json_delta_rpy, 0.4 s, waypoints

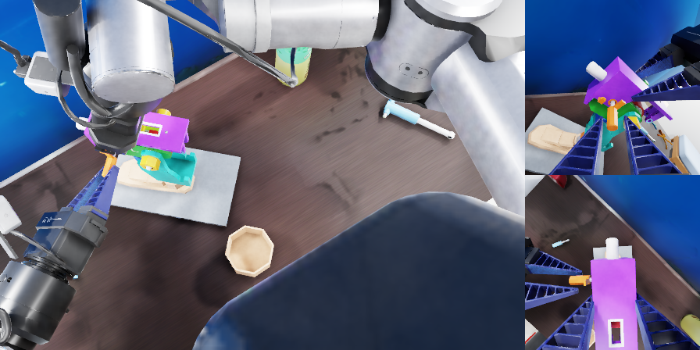R 458 28 243, 23 25 -94, 73 -68 -1, 48. L 425 81 211, 62 -77 -14, -48 -52 71, 29. Camera 136 6 878, 25 -15 -96, -52 -85 0

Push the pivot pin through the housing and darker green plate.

{"right": {"position": {"x": 0.1, "y": 0.0, "z": 0.0}, "grip": 0.04}, "left": {"position": {"x": 0.2, "y": 0.6, "z": -2.1}, "rotation": {"roll": -0.9, "pitch": 1.1, "yaw": -0.3}, "grip": 0.00}}
